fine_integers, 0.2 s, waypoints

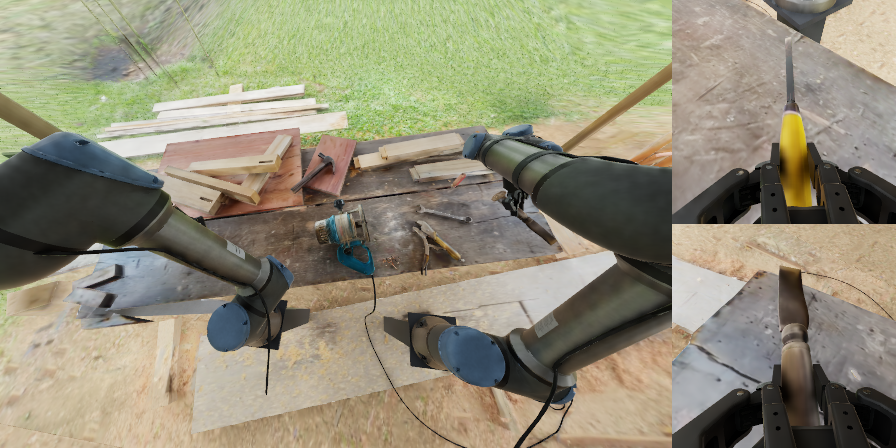R 483 -647 70, -50 -44 -74, -66 75 0, 30. L 268 587 66, -40 -54 -74, -80 60 0, 26. Camera 74 -7 764, 40 9 -91, 9 -99 -6
48280,-64733,6951,8600,-22794,3285,2966,26781,58746,6606,10928,-21867,4273,2628

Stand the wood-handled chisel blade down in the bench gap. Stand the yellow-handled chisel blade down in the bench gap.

48432,-64444,8040,8644,-23040,3301,47,26751,58785,6637,10936,-21880,4255,5
